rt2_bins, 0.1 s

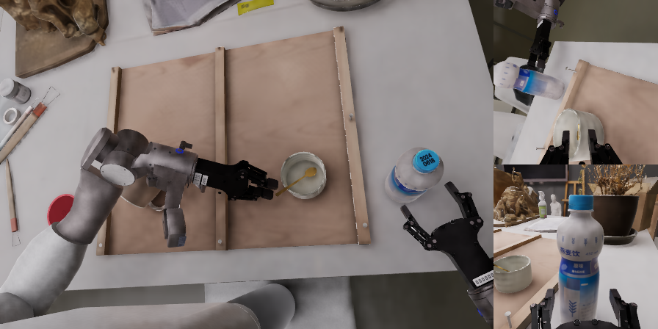R 203 -366 87, 92 38 -3, 38 -92 0, 70. L 252 -108 81, -27 -87 -41, -39 49 -78, 23. Camera 131 -218 706, 26 22 -94, -6 -97 -25

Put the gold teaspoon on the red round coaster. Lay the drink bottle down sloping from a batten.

0 135 131 128 128 128 128 0 128 126 127 128 128 128 185
